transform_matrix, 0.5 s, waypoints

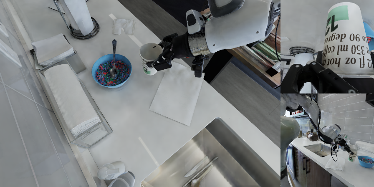R 597 -71 312, 46 -61 -65, 79 61 -2, 81. Camera 837 218 739, -24 -37 -90, -83 55 0
matrix: -0.408 0.790 0.457 0.597 0.501 0.612 -0.611 -0.071 -0.763 -0.021 -0.646 0.312; gripper: 0.081

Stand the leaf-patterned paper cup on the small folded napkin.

matrix: -0.305 0.891 0.337 0.547 0.592 0.454 -0.666 -0.236 -0.746 -0.004 -0.666 0.311
